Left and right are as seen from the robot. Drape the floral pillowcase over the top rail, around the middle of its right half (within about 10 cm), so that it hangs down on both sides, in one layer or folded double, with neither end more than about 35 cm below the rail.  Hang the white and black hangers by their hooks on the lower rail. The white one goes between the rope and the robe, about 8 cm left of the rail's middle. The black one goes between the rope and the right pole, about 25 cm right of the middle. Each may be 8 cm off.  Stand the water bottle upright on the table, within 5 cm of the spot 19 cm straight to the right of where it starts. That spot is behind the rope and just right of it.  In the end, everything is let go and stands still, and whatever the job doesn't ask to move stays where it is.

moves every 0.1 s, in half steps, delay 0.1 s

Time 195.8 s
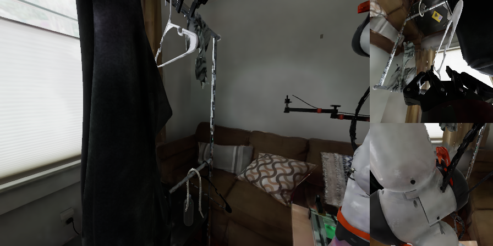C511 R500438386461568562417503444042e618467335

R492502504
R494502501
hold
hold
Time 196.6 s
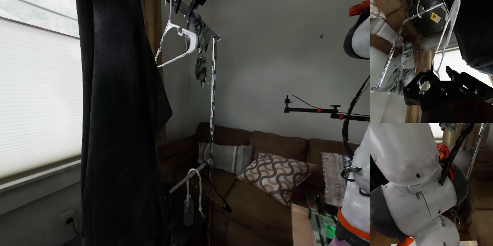C511 R498438387461570560417501444042e616467337

hold
hold
hold
hold
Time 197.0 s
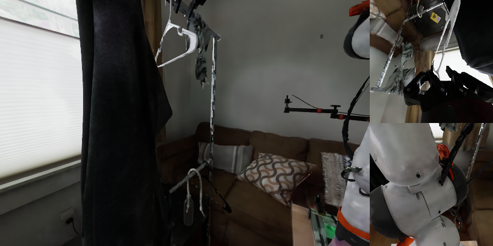C511 R498438387460570560417501444042e616467337

hold
hold
hold
hold
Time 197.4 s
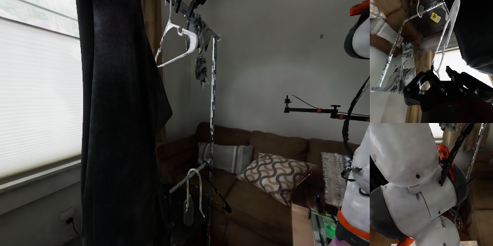C511 R498438387460570560417501444042e617467337

hold
hold
hold
hold
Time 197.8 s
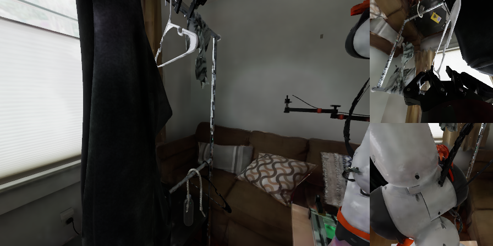C511 R499438387461570560417502444042e617467337

hold
hold
hold
hold
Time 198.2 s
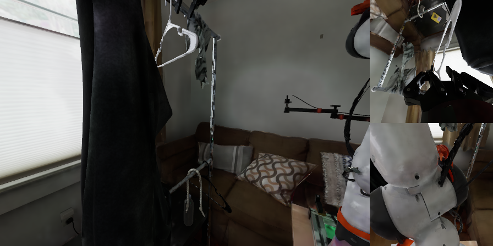C511 R499438387461570561417502444042e617467337

hold
hold
hold
hold
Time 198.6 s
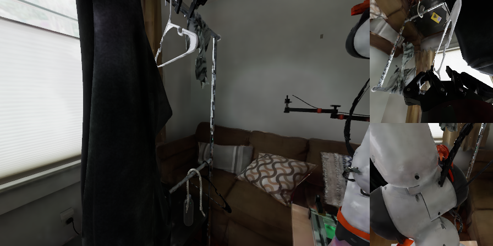C511 R499438387461570561417502444042e617467337

hold
hold
hold
hold
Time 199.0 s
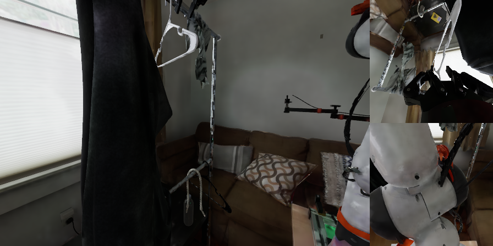C511 R499438387461570561417502444042e617467337

hold
hold
hold
hold
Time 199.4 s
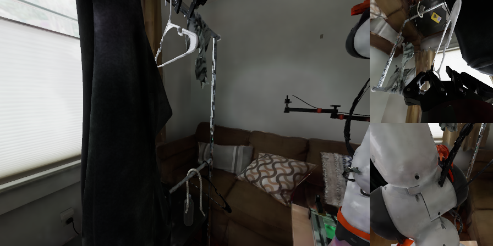C511 R499438387461569561417502444042e617467337

hold
hold
hold
hold
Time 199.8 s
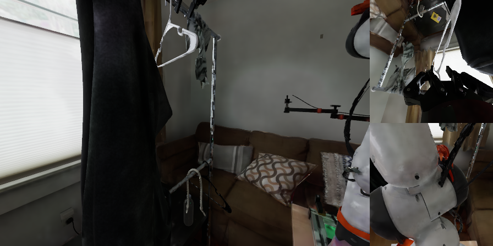C511 R499438387461569561417502444042e617467337

hold
hold
hold
hold
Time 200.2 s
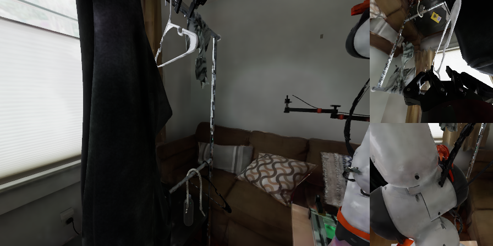C511 R498438387461569561417502444042e617467337

hold
hold
hold
hold
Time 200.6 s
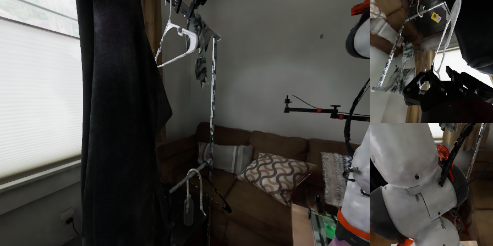C511 R498438387461569561417502444042e617467337

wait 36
R488516511499504502500
R477530523499508502500
R468544532499512502500
R465552539499516502500
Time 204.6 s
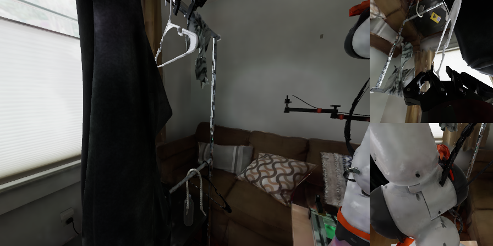C511 R497440388461570560417501444042e616467338

R469544537502518501500
R474536531503516502500
R483520517505512503500
R493508507505510503500
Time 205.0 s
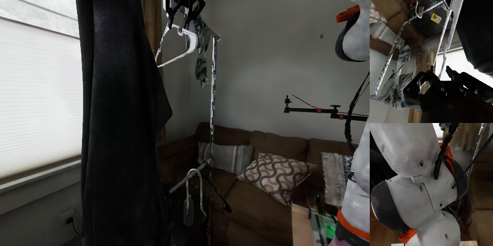C511 R492447393464571560414501449042e614468340

R500500503505508503460
R503496500506508502460
R503496500506508502461
R504498501504508501470
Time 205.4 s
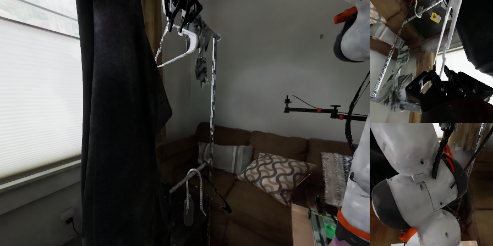C511 R491448394465571561414500450025e613468341

R503500500502506501480
R503502502500504500489
R505502503501502498493
R505504503501502498493
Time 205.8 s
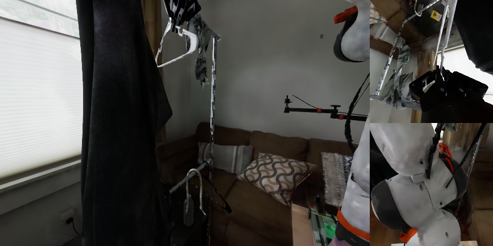C511 R491448394465569563412500452007e613468341

R504502501501502498493
R504502501
R504502501
R503502500
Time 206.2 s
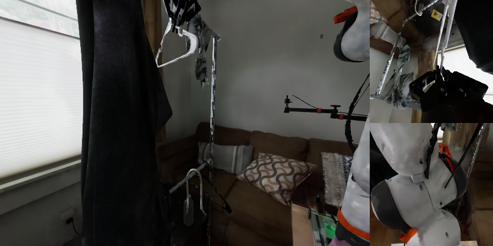C511 R491448394466569564412501452007e613468341

R503502500
R502470501505500503493
R500440503511500505493
R529434447507498505493
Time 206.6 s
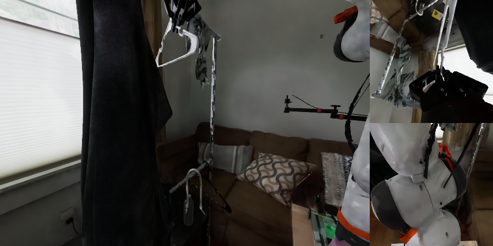C511 R492446394466568565412502453007e613468340

R555442392500496503493
R583504360485490490493
R605566346474486477493
R614636365464480460493
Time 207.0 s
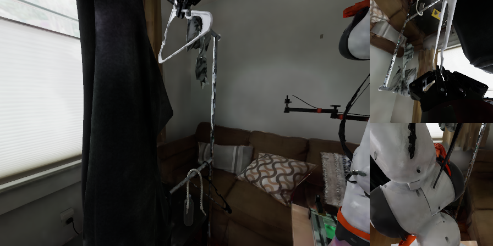C511 R498441382465569564413502451007e616468336

R615672402464476453493
R610694433463472452493
R605704444460470453493
R598712454460468460493
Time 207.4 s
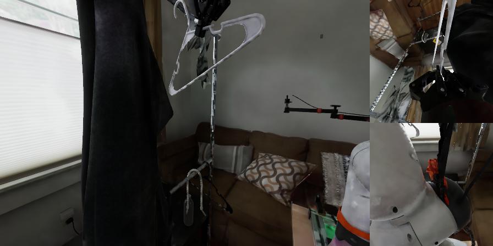C511 R512466364478587545420511441007e629467327

R590714458459468464493
R573720475461466473493
R555722487461464483493
R530724509462464495493
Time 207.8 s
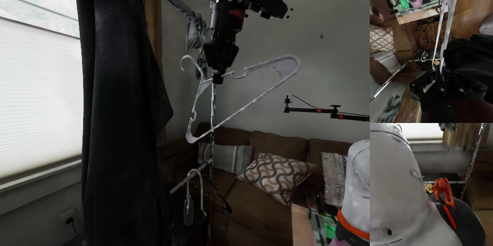C511 R524494358494596526430515430007e638468324

R516726523463466504493
R501722537466468510493
R492718543468470514493
R483712549476472517493
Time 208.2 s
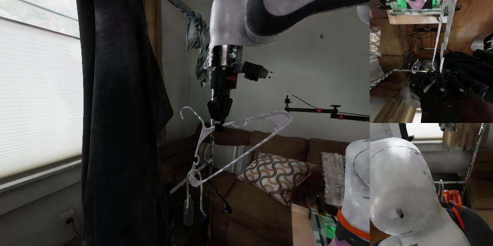C511 R528534363499600506444504417007e643469325

R475710553482476519493
R469704559492480521493
R464698562500482522493
R460684565506486523493
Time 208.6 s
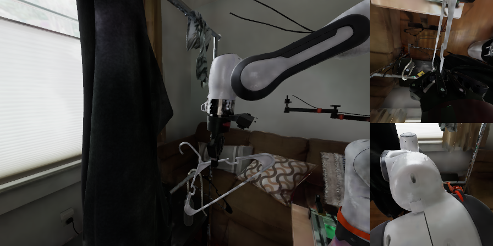C511 R527567373494600499453496412007e638467331

R457670565508488523493
R455654568512490525493
R452644572516490526493
R450632572518490527493
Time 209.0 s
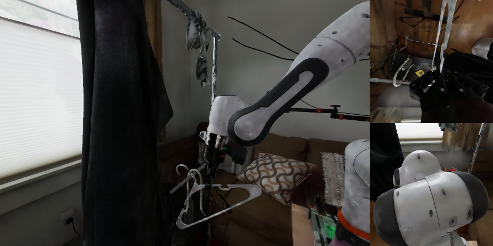C511 R523593381485599502458496409007e624467340

R447622573519490528493
R436610570520492531493
R426600568520494534493
R417588559520498538493
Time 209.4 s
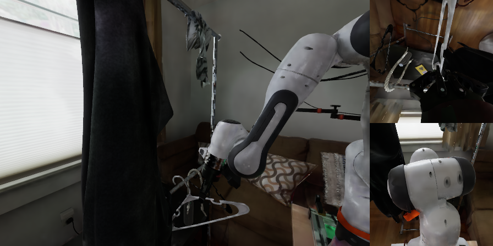C511 R517612389472596510462499407007e607471352

R409578551517500539493
R407574542519500540493
R411574540517500541493
R428580537519500543493
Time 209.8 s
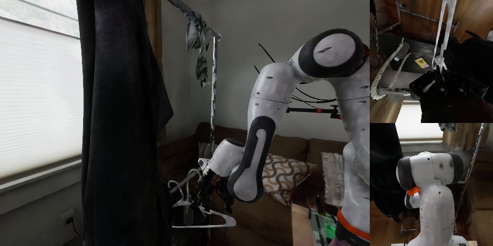C511 R508624394456588516463499407007e589481363

R442586535520500541493
R456582532518500537493
R462576530519500535493
R466548528516498526493
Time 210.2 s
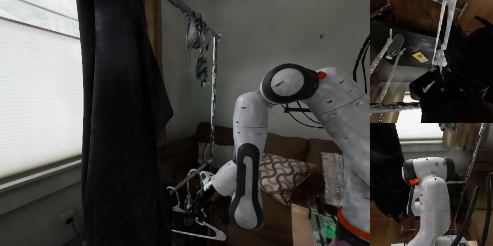C511 R502636395442578522462498407007e574497371

R472524527513498516493
R484512523510498507493
R493506520508498503493
R499502516509498501493
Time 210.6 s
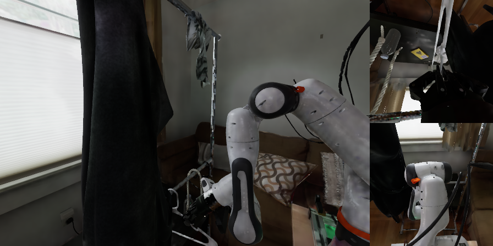C511 R498640397435572524462497407007e568507375

R500502514509498501493
R500502514507498500493
R500500510
R500500507
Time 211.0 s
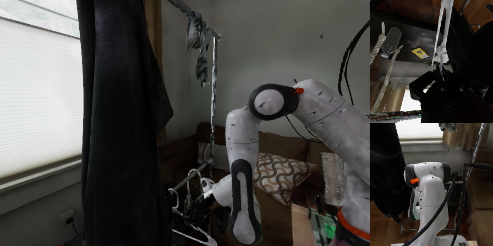C511 R498641398435571525463499407007e567508374

R499500504
hold
hold
hold
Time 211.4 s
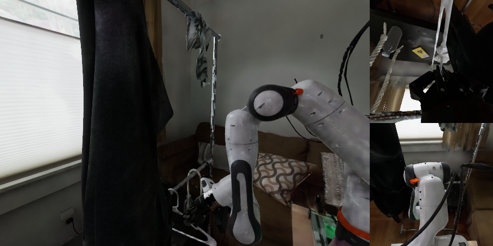C511 R498641399435571526463500407007e567508374

hold
hold
hold
hold
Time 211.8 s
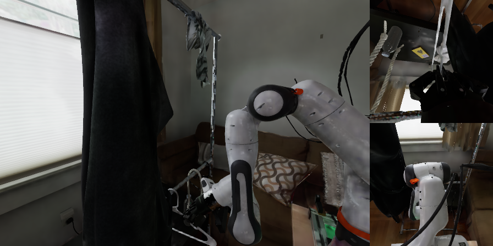C511 R498641399435571526463500407007e567509374

hold
hold
hold
hold
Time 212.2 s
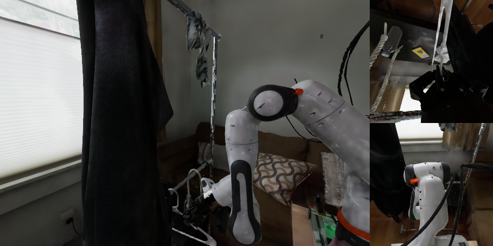C511 R498641399435571526463500407007e567509374

hold
hold
hold
hold
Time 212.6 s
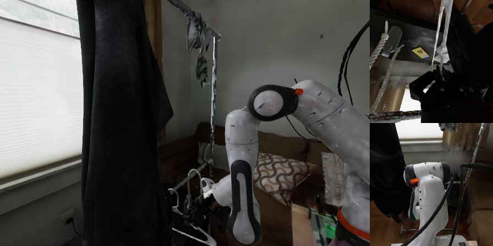C511 R498641399435571526463500407007e567509374

hold
hold
hold
hold
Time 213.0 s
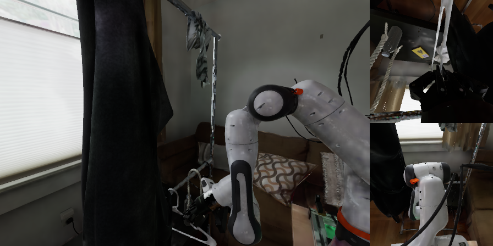C511 R498641399435571526463500407007e567509374

hold
hold
hold
hold
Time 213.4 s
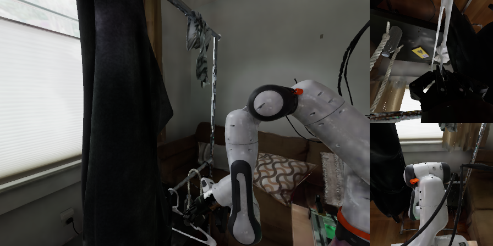C511 R498641399435571526463500407007e567509374

hold
hold
hold
hold
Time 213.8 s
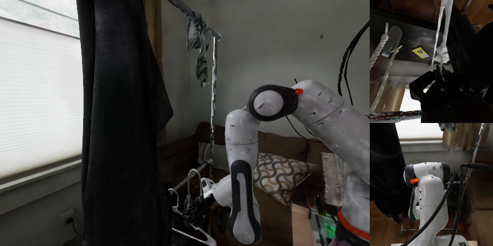C511 R498641399435571526463500407007e567509374

hold
hold
hold
hold
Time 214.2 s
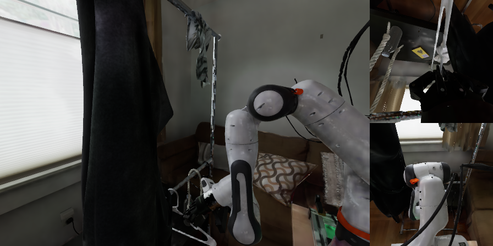C511 R498641399435571526463500407007e567509374

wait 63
R500500500502500501535
R500500500502500501535
R500500500502500501533
R500500500502500501524
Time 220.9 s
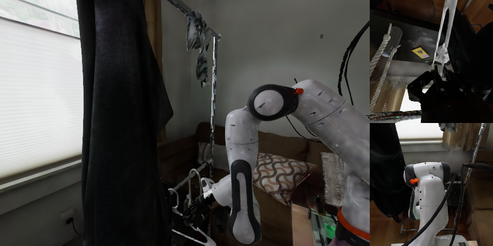C511 R498641399435571526463500407022e567508374

R500500500502500501516
R500500500500500500507
hold
hold
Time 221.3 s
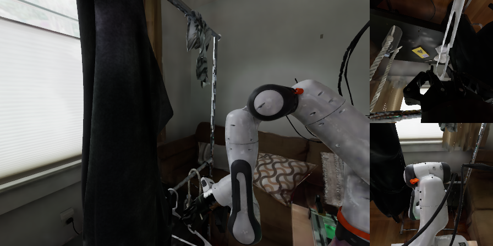C511 R498640399435571526463500407042e567508374

hold
hold
hold
hold
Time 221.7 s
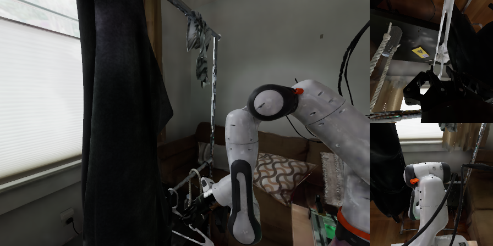C511 R498640399435571526463500407042e567508374

hold
R517478493
R535456485
R555420477497500493500
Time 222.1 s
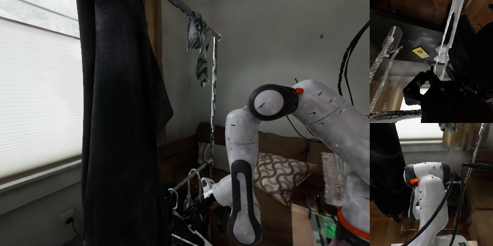C511 R499640399435571526463500407042e568507374

R570392473495500489500
R570378473491500482500
R569376475488502475500
R559384478486502471500
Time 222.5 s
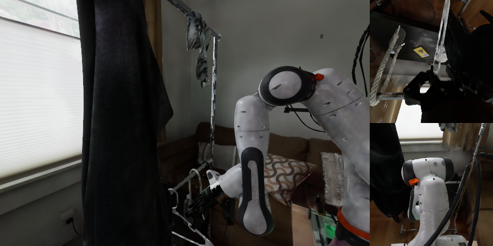C511 R506629396437574525464501407042e576494369

R551394482486502471500
R542410485487504474500
R535424488488504475500
R526448491490502483500
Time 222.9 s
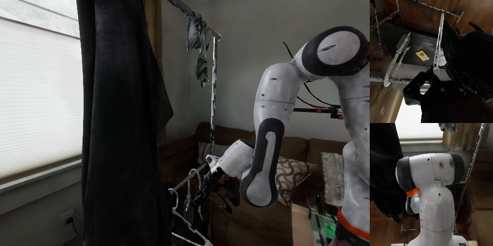C511 R511615394448583521464501407042e594477360

R518468495492502490500
R514486500496502495500
R512498501498504496500
R504500498
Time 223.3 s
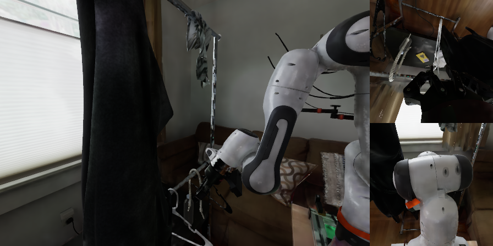C511 R514610393452586519464501407042e603472356

hold
R497496500
R497494500
R496494502
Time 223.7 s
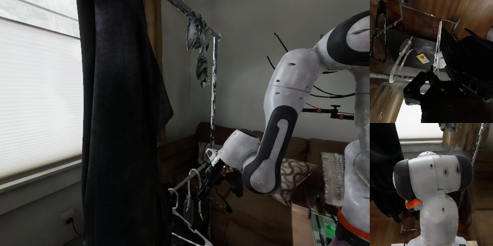C511 R514610393453586519464501407042e603472356

R496496502
R496498502
hold
hold
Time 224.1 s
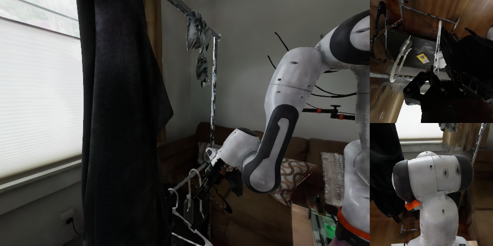C511 R514609393454587519463500407042e604472355

hold
hold
hold
hold
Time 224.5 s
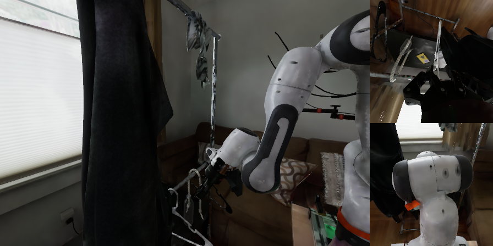C511 R514609393454587519463500407042e604472355

hold
hold
hold
hold
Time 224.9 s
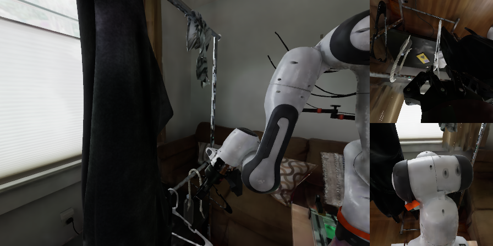C511 R514609393454587519463500407042e604472355

hold
hold
hold
hold
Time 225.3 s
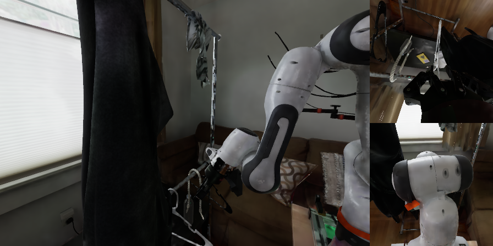C511 R514609393454587519463500407042e604472355

hold
hold
hold
hold
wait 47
done
